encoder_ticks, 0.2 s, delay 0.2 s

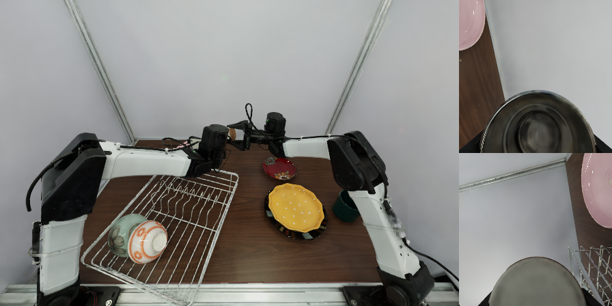R joints 27 138 103 33 -52 101, 503 3 200, 20 98 -2, -21 2 -98, 64. L joints -49 120 87 16 -45 -100, 468 46 208, 98 -5 -21, 21 -4 98, 76. Camera -87 6 582, 77 0 -63, 0 -100 0
2355,3621,3225,2427,1460,3203,64,1490,3411,3037,2228,1538,906,76

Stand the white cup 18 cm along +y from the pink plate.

2355,3619,3222,2430,1454,3203,91,1491,3411,3035,2222,1533,917,36
